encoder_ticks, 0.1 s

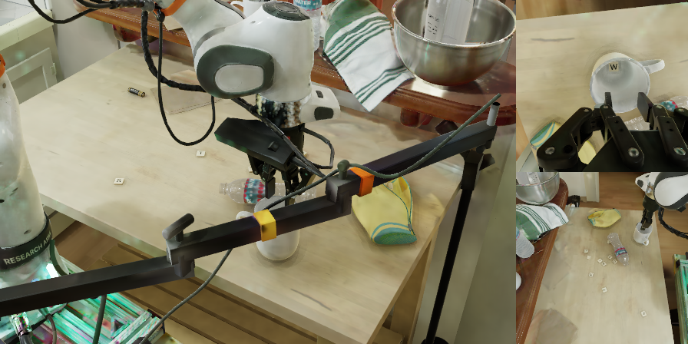R joints -33 -5 -12 -144 -1 140 -43, 325 -319 122, 0 0 -100, 2 100 0, 39. Camera -375 -796 811, 64 48 -60, 60 -80 0
1672,1990,1916,407,2040,3640,1553,39

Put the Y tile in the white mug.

1700,1969,1961,424,2037,3595,1707,44
